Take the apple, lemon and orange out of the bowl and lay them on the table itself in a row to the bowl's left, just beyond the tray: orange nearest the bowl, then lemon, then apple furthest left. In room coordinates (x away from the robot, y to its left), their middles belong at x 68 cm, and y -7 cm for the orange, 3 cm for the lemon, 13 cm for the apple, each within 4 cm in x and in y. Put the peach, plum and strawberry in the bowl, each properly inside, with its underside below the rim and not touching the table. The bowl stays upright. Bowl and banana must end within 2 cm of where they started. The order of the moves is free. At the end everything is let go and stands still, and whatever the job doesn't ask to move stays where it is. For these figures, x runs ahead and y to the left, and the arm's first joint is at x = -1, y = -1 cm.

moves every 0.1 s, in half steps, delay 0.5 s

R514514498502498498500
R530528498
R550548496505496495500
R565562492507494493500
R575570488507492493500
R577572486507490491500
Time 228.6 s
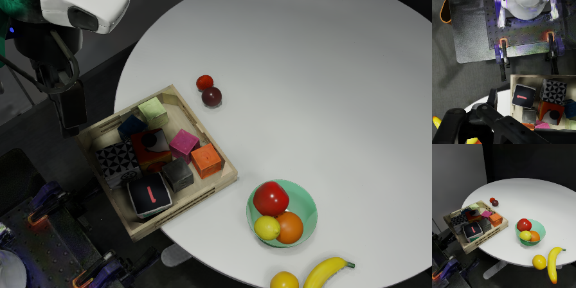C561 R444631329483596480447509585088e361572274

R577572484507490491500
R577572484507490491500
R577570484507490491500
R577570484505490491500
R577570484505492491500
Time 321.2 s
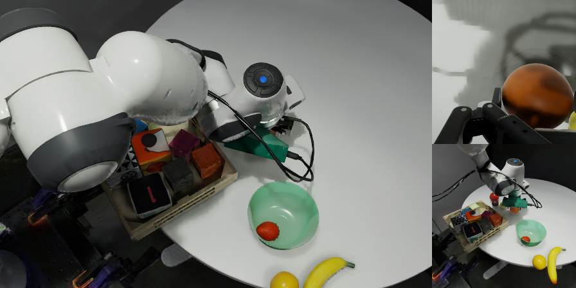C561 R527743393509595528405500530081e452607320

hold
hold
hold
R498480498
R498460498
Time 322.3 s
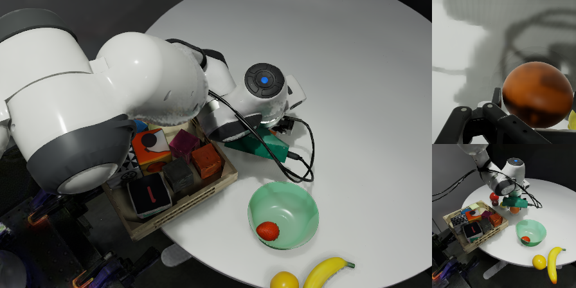C561 R527741394509595529405499530081e452606320

R444470533477448495500
R442482538477448495500
R444492537477448495500
R448498537477448495500
R450502539477446495500
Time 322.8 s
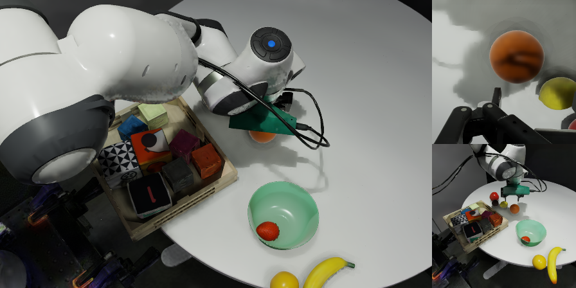C561 R520727399500597524400499507081e446599320

R455506540479446495500
R459512542481450494500
R468518536483456494500
R479518529485464494500
R489520522487474494500
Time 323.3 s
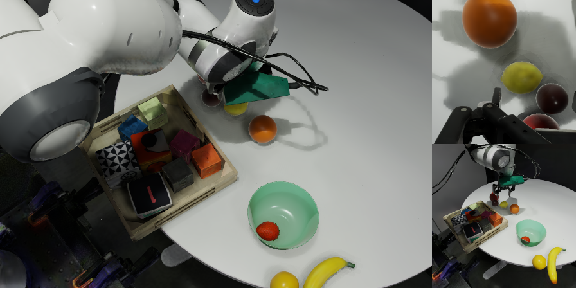C561 R507725407494599511404497474081e443598325

R496518517491482493500
R500518514493488493500
R502516512493490495500
R505512507493492495500
R507512507495496495500
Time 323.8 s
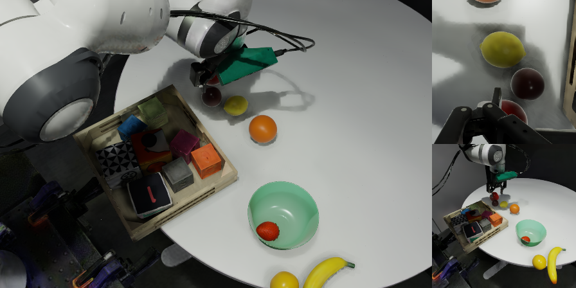C561 R497726414492600501414494449081e441600331

R509514507495498493500
R509518507497498492500
R509518505497498492500
R511514505497498492500
R513510504497500492500
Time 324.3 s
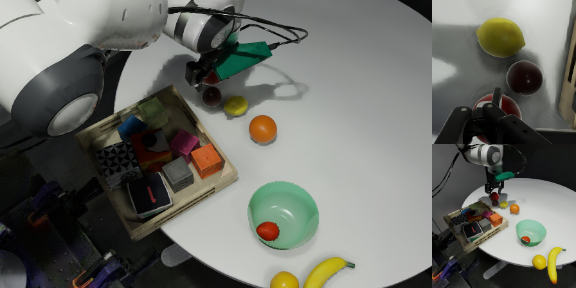C561 R494729416492600499417492445081e441602333

R515506506497500490500
R517504506497500490500
R517504504497500490500
R517504504497500492500
R512506502497502492500
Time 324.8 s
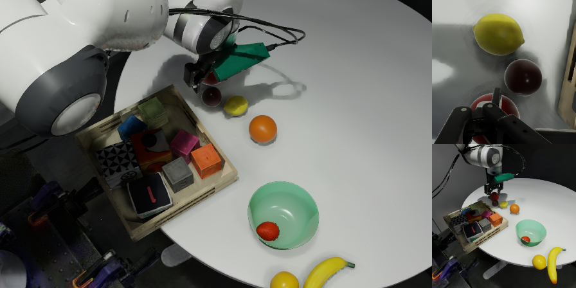C561 R493731417491600498418491444081e442603334

R510506501499502494500
R506504501
R504502501
hold
hold
hold
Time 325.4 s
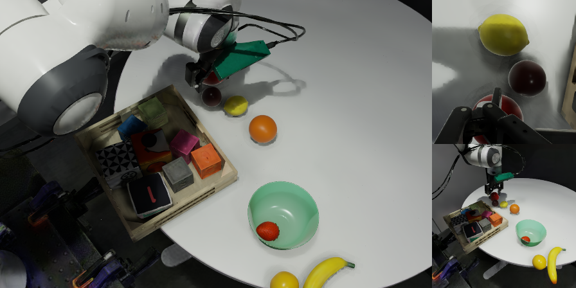C561 R495731417494600496418493443081e442603334

hold
hold
hold
R496516497500500500493
R494534497502502498493
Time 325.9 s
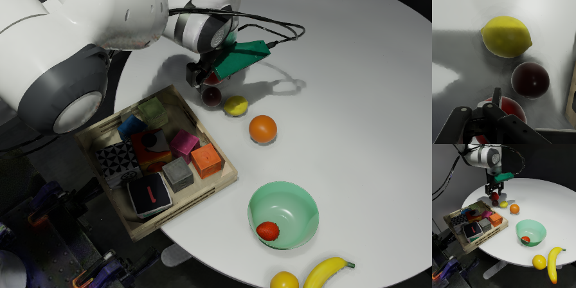C561 R495731417495600497418494444081e442604335

R494552497502502498495
R491562495502502498500
R491562495
R493556495
R495544495
R498536496
R500520498
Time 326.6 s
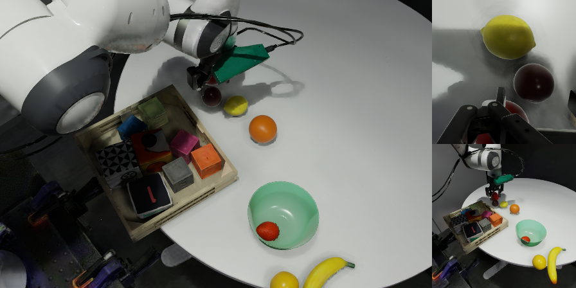C561 R495736418496600498417496444073e442605336

R502510500
hold
hold
R502500502500500498486
R502500502500500498486
